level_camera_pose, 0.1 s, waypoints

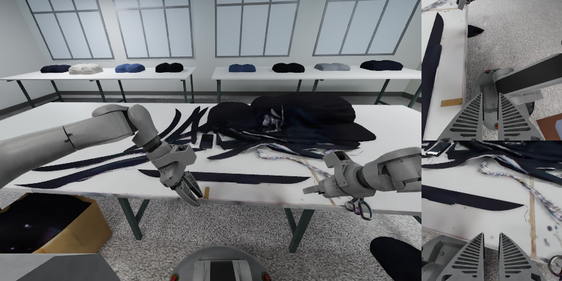R 375 517 462, -9 82 57, 99 0 16, 31. L -56 485 404, 49 87 -10, -19 0 -98, 30. Base. Camera 593, -1 52 85, 100 2 0
R594629365491582557599500516031 L486621351549587490481500402030 B500500500

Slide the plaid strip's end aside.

R594629365491582557599500516032 L486621351549587490481499402029 B505502501
